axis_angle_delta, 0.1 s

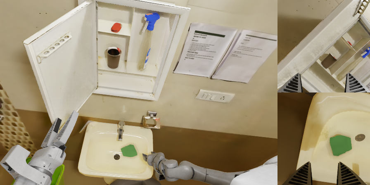R 399 -66 78, 59 -3 -81, 4 100 0, 51. L 382 363 672, 88 -47 -2, -31 -61 73, 84. Camera -5 332 1257, 58 -32 -75, -31 -94 16

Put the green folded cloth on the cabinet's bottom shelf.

right gripper: 5.0
left position: 3.5 -4.7 2.6; rotation: -0.12 -0.59 -0.80 7.0; gripper: 8.6
